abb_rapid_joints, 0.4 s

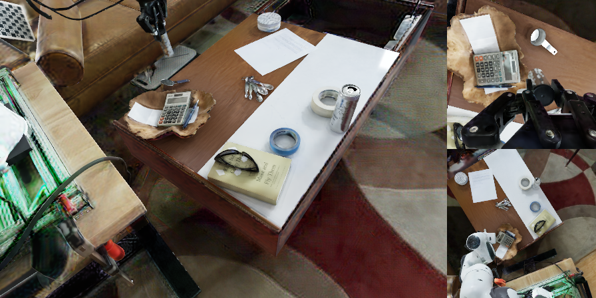R joints 35 37 -10 -127 21 166 66, 487 207 262, 2 2 -100, 87 50 3, 31. Camera 153 -582 725, 32 52 -79, 77 -63 -10
MoveAbsJ [35.3,37.4,-9.5,-127.3,21.1,165.7,66.4], vmax, fine, tool0;
g_MoveTo 31.4;

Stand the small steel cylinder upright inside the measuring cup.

MoveAbsJ [39.5,45.7,-9.7,-118.5,21.1,163.3,72.7], vmax, fine, tool0;
g_MoveTo 20.1;
